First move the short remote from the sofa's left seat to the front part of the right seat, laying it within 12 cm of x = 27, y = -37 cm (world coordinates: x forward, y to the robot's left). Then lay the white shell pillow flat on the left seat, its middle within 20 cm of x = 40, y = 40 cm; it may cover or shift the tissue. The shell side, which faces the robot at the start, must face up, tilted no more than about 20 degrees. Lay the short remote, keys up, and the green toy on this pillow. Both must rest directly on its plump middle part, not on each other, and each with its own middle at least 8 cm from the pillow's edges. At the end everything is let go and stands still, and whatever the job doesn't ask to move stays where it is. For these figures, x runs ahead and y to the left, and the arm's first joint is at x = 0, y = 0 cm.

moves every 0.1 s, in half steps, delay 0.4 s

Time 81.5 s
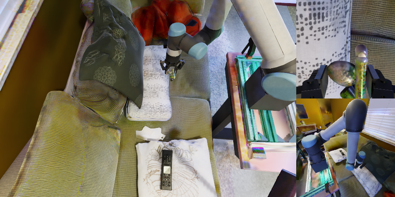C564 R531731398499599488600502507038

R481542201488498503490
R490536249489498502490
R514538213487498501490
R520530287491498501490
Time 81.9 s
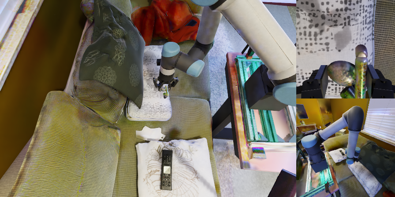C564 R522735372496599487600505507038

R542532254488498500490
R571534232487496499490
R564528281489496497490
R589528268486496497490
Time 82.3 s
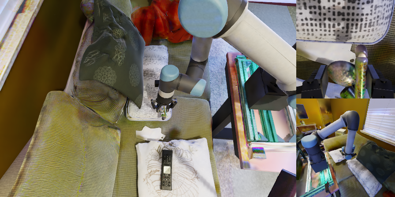C564 R519739340495598482600506508038

R608528272487496494490
R623528277486496492490
R602522328489496493490
R602520349490496492490
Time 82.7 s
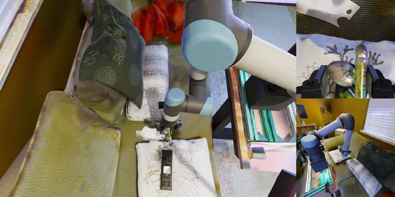C564 R525742312495597478599507508038

R592518379491496494490
R576514406494498494490
R554512436495498496490
R537508461
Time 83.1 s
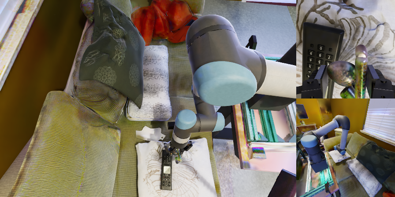C564 R536745287497596473599506509038

R522506479
R514506489
R510504494
R510504496
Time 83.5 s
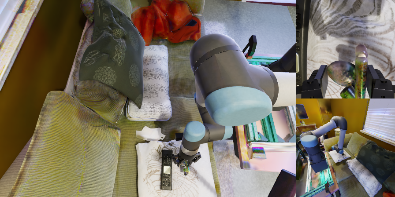C564 R545746275499595470599504510038

R508504497
R504504500
hold
hold
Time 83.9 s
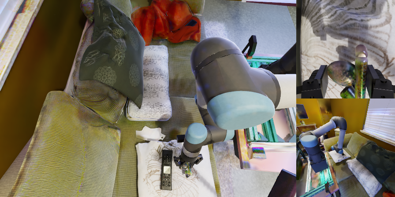C564 R546746273500595470599504510038

hold
hold
hold
R496510498
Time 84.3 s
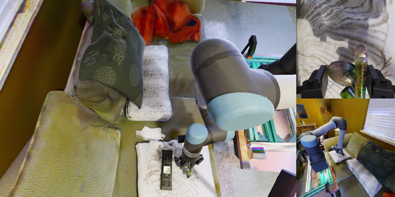C564 R547747273500595469599503510038

R494522494
R495532492
R494538490502500499490
R493540488
R494532490
R496526490
R499522494
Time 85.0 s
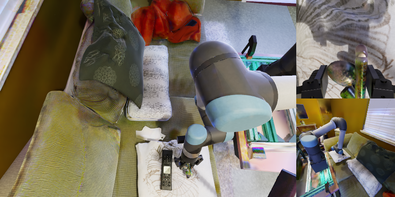C564 R547749272500595469599503510038

R499518494
R500516496
R500512496503502501520
R499508498501502502520
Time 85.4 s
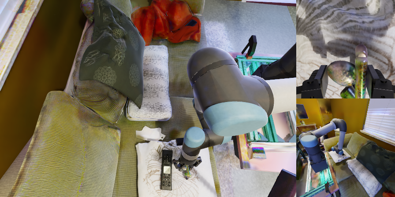C564 R547753271501595470599503511038

R499504498501500502520
R499502498500500500520
R497502499500500500516
hold
